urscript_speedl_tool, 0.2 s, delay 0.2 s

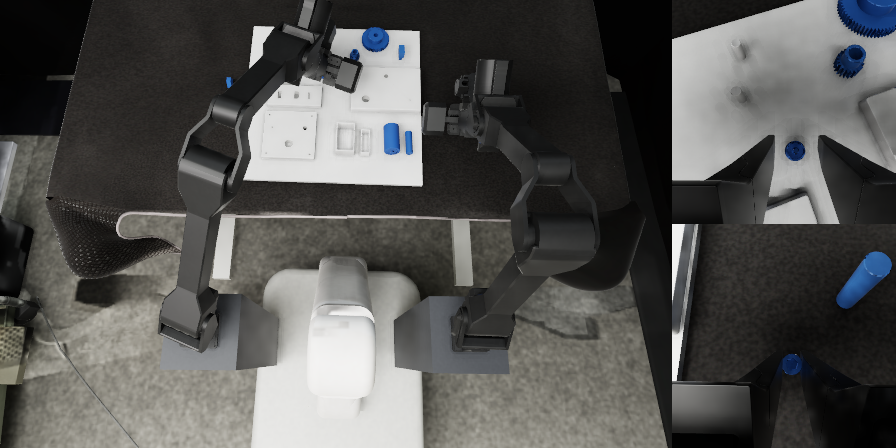R 261 810 478, 2 84 54, 100 0 -5, 9. L -31 800 599, 20 83 51, 93 0 -37, 28. Camera 838, 0 96 29, 100 0 0

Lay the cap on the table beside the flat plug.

speedl(in_tool([0.002, -0.001, -0.004, 0.00, 0.00, 0.00]), a=5) # right
rq_move(186) # right
speedl(in_tool([-0.005, 0.000, 0.003, 0.00, 0.00, -0.05]), a=5) # left
rq_move(240) # left
